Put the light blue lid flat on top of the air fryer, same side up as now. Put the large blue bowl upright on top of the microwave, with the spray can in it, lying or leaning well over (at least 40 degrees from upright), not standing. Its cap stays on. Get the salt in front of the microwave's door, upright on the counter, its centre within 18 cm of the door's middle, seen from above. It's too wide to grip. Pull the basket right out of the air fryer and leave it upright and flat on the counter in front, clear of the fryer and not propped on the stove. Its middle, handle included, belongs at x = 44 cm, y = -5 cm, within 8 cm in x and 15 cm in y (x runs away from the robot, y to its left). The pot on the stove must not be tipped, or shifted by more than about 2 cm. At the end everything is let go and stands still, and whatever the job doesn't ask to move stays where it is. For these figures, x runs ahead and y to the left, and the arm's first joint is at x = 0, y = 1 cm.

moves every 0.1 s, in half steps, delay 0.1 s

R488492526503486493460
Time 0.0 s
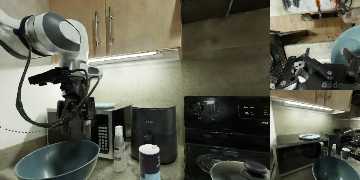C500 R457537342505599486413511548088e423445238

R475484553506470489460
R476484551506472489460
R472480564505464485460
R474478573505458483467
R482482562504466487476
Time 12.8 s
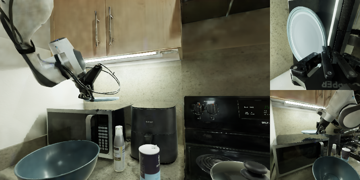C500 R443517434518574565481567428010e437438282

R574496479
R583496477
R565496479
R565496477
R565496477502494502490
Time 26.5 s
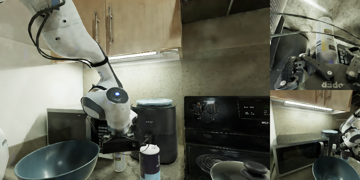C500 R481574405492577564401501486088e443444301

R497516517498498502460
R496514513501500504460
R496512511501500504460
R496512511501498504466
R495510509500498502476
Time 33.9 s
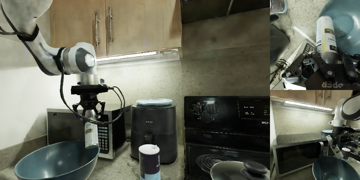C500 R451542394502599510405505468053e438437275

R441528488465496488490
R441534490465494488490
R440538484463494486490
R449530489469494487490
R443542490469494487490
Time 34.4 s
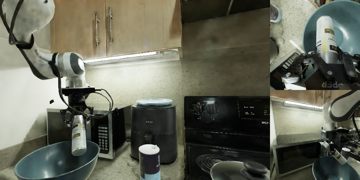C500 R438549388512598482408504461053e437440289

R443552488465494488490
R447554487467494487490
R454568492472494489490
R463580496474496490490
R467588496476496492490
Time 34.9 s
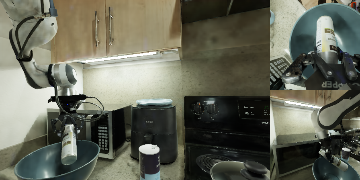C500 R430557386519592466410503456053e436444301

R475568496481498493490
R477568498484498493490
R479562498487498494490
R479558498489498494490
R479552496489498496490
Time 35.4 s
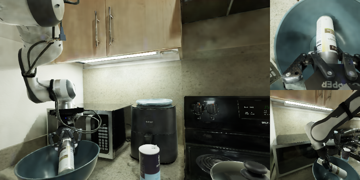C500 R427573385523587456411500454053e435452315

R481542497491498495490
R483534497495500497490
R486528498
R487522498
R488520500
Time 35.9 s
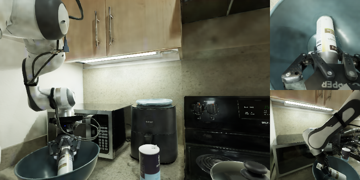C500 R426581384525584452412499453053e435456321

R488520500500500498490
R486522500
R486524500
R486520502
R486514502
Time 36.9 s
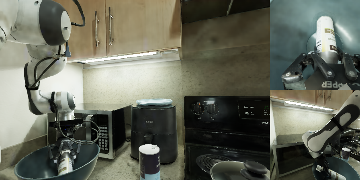C500 R426585384525583451412499453053e435458324

R492504499
R495502497
R500502498
hold
hold
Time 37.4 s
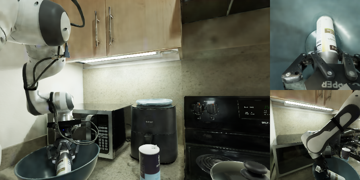C500 R424586384526584452412500453053e434459324

hold
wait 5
R502498498500500500527
R502498498500500500527
R502498498500500500527
R502498498500500500518
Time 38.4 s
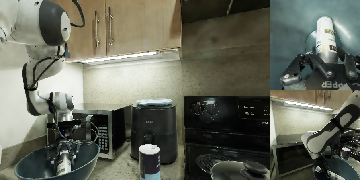C500 R424586384526584452412500453066e434458324

R502498498500500500509
hold
hold
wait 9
R500456502
R500412502
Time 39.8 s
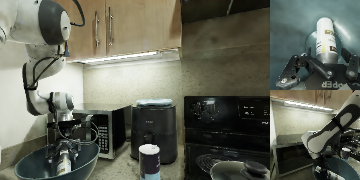C500 R425585384526584452412500453080e435457322

R512374498505504503465
R523352494508510509465
R544366486513520516468
R561390475518526523478
R571426467521528527488
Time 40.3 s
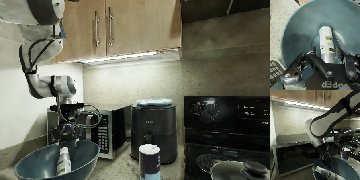C500 R429565386522588457409503459052e436450312

R574454471526530530500
R572478473527530530500
R569490478529530529500
R568500480531530529500
R566504482531530529500
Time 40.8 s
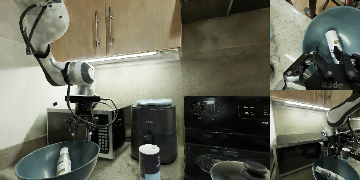C500 R446557382501595470402494480045e440441295

R562508485531528527500
R555508488528524523500
R543508492524520520500
R522502498517510515500
R514502502515508514500
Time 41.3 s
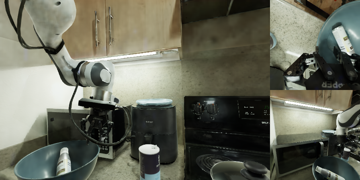C500 R459560379485598487401484497045e442439285

R513502506515506514500
R515502505515506514500
R517502505514506512500
R515500505512506512500
R514498508512504510500
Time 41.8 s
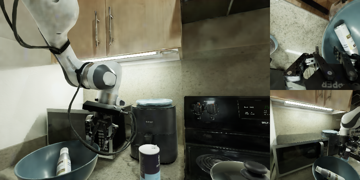C500 R463562378479598494402479502045e443439283

R512498508512504510500
R512498508512504510500
R508496509510502508500
R504494510507500507500
R498494511507498505500
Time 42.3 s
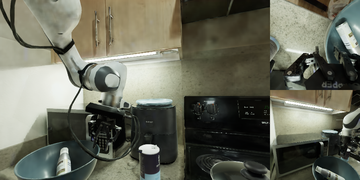C500 R465563378476597498403477505045e443438283

R496492513507498505500
R496492511507496505500
R496492511507496505500
R497494509505498505500
R499496506
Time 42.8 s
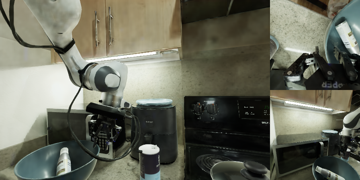C500 R465562378476597499403476504045e443438282

R499498504
R497500505
R497500505
R497500505
hold
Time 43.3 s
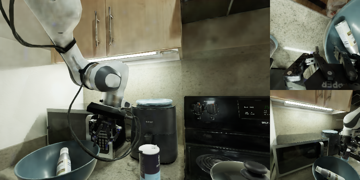C500 R465562379474597501404474503045e443438282

hold
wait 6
R491524497
R485544496
R485546496
R485552495
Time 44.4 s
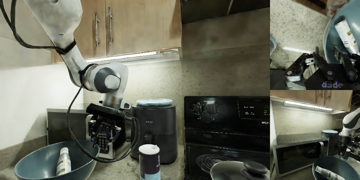C500 R464564379473596501404473504045e443439283

R487548496
R487544496
R489532496
R491528495
R491524495
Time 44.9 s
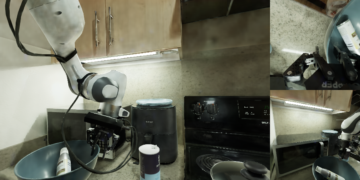C500 R462571379473596500404473505045e445440288

R491524495
R491524495
R491524495
R491524495
R491520495
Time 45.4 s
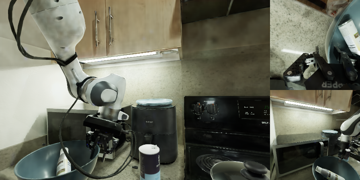C500 R461575379473596500404473505045e445440290

R493514495502496498460
R493508495502496498460
R495506495502496498460
R497504494502498498467
R497504494502498498478
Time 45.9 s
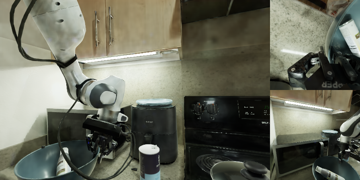C500 R461576379474596500404474505018e445440291

R497504492502498500487
R501502494502498500493
R501500496500500500494
R501500496500500500494
R501500496
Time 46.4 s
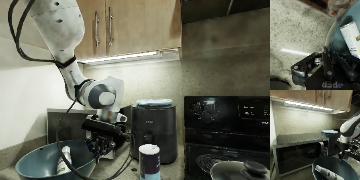C500 R460577379474597500403474503006e445440291

R501500496
R501500496
R501500496
R501500496
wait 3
R499480494
R496460489
R495440485
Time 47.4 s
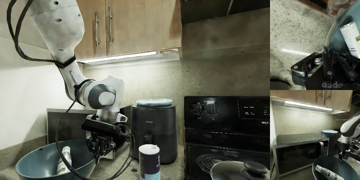C500 R460577378474597500403474503006e445440290

R491420485
R489406486
R489400484
R492422487
R492444489
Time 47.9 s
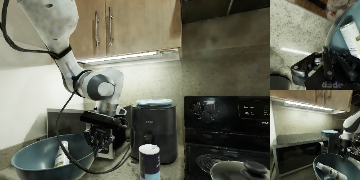C500 R460568376474597501403474501006e443438283

R495464493
R495474497496504499494
R496476499496504499494
R496476503496504501494
R497476505
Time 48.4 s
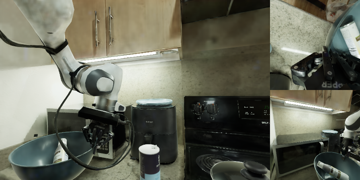C500 R459565374474597501403474502006e441438279

R497478507
R499486506
R501494504
R500502502
R500504502
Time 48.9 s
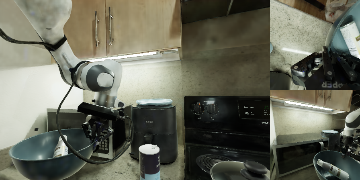C500 R459561375474597501403474503006e441438277

R500504502
R500504502
R500504502
R500504502
R500504502
R500504502
R500502502
R501502504
hold
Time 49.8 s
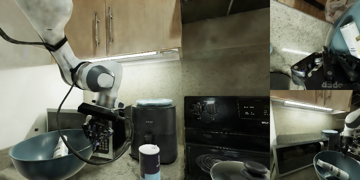C500 R459562375474596500404474503006e441438278

hold
hold
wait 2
R493454485500514500494
R487410470500528500494
R480368455500540498494
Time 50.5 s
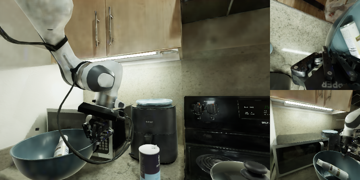C500 R459560375474596500404474506006e440438276

R476340443502546498494
R477332435504550497494
R478336431504550497494
R477346435501554496494
R476356445501556496494
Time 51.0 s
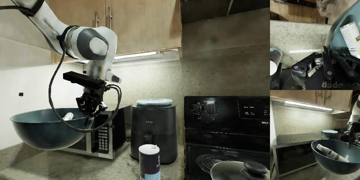C500 R455532368473596508409472532006e433439255

R474372470501558494494
R474382490499558496494
R472400517499558496494
R472412539500558498494
R472432564500558500494
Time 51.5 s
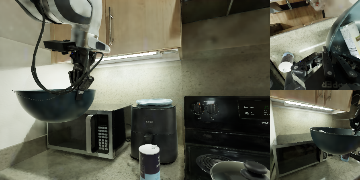C500 R449509364480597516425474561006e424444240

R471446578500556502494
R477464569501544504494
R480476583501540504494
R480484597503540504494
R482488605503540504494
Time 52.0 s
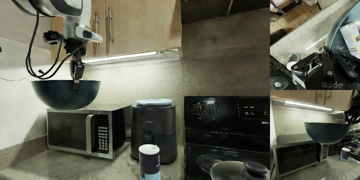C500 R444500373487597519445476580006e421443245

R481492615505540503494
R482496619505540503494
R483496623507540503494
R489496599506530501494
R491498599504530499494
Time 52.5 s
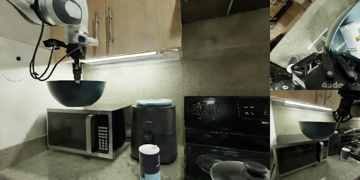C500 R439500389490597522464476590006e422440257

R493498603504532499494
R490498615506536499494
R493498599506528499494
R491498603506528499494
R490498607506530499494
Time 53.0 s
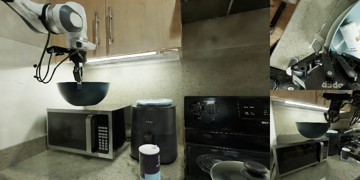C500 R436500403494597522481477595006e426438269

R489498610506532499494
R487498600508526501494
R489506589509522503494
R493512576509518503494
R495514566507516503494
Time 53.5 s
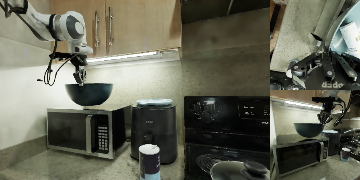C500 R433502416499597523496477597006e432438281

R495514556506514501494
R496508549508510501494
R497508541508508501494
R496508533508504501494
R497508527508504501494
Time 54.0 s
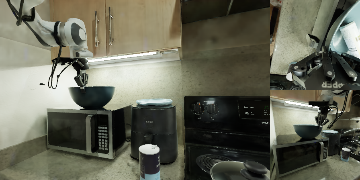C500 R433506421500598522502478598006e435439287

R496510525510502500494
R498512523508502501494
R499512520508502499494
R499510518508502499494
R499510516508502499494
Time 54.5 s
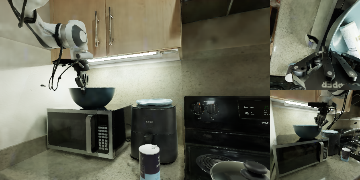C500 R433507423500597523502477597006e436439288

R498508514506502499494
R498508514506502499494
R498508514506502499494
R500508512506502499494
R501504506
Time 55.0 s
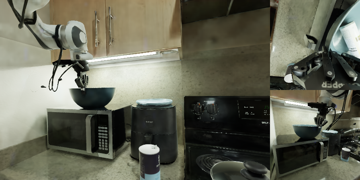C500 R432508424500597524503476597006e436439288

hold
hold
hold
hold
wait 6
R502500498500500500532
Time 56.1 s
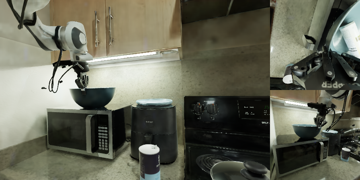C500 R432508425500597526503474596006e436439288

R502500498500500500532
R502502498498500500530
R499506496498500500521
R498506498498500502512
R498504498
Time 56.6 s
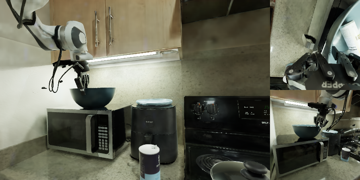C500 R433507425501596527503473596035e436439288

hold
hold
hold
hold
hold
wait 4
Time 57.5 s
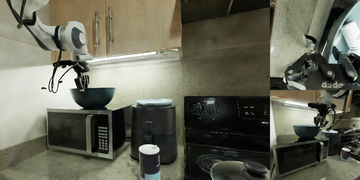C500 R433508425500597526504474596038e436439287

hold
hold
R497458480
R497414460
R515412436499492496540
R535424419498484490540
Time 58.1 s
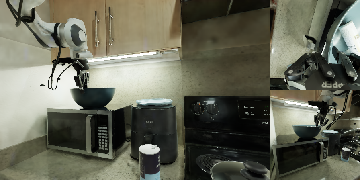C500 R432505424499596526505474596038e435439286

R543454418496482489540
R551500422496480489538
R557536429496478489528
R561558433496478489520
R546550451498482490510
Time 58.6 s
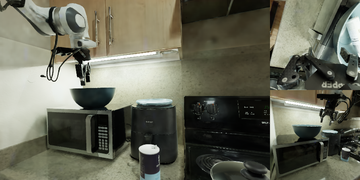C500 R441497411501597525494475597082e429438275

R545550456500480490500
R547550453502478489500
R554554448502476487500
R543542458502482489500
R543542456502480489500
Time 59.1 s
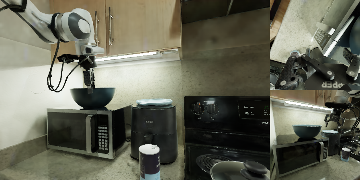C500 R451507403503597523482478596088e427438269

R545546456502478489500
R552552450502476487500
R541542458502480489500
R541544458502480489500
R543546456502478489500
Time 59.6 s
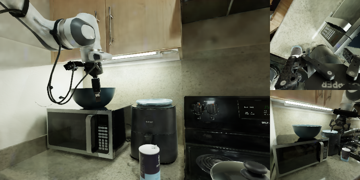C500 R461516395505597523471479594088e425438265

R550552451502476487500
R540542461502480489500
R541542458502478489500
R543544458502476487500
R551550453502474487500
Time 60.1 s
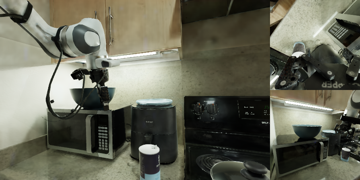C500 R470525388507597524461481590088e425439262

R540540461502478487500
R542542460500478488500
R545544458500476486500
R555550454500474486500
R544540462500478486500
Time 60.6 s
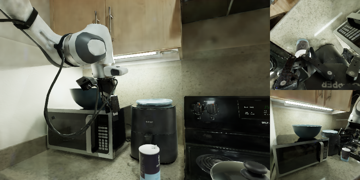C500 R479534380508597525450483585088e425439260

R546542462500478486500
R550546461499474484500
R558552458499472482500
R547542465499476484500
R546550472497476484500
